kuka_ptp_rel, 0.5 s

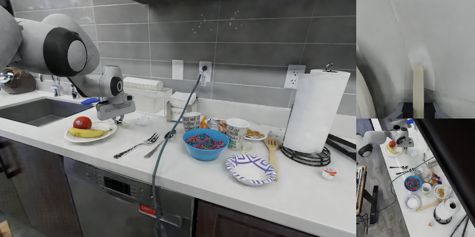R joints 27 54 12 -74 -12 127 -1, 613 426 15, 0 0 -100, 100 -6 0, 9. Camera 137 -371 400, 72 58 -38, 64 -77 1

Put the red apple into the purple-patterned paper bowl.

PTP_REL {A1 -0.10, A2 -0.45, A3 0.02, A4 -0.75, A5 0.00, A6 0.30, A7 0.03}
GRIP(29.2)
